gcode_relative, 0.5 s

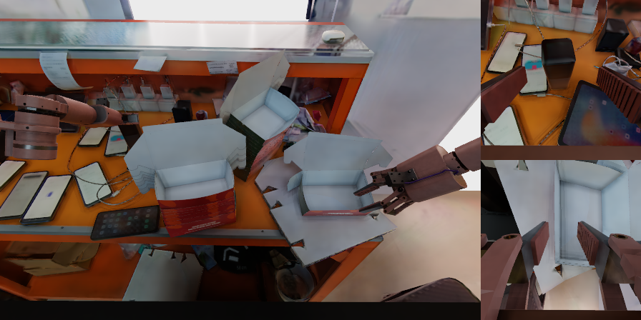R 376 -298 102, 17 45 -88, 98 1 20, 36. L 631 370 147, 74 10 -67, 14 -99 1, 81. Base. Head 0 46. Camera 58 0 575, 70 1 -72, 0 -100 0

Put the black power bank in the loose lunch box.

T1 G91 G1 X1.7 Y8.3 Z-12.2 A0.0 B0.1 C0.0 S35.6
T2 G91 G1 X20.3 Y5.0 Z-18.4
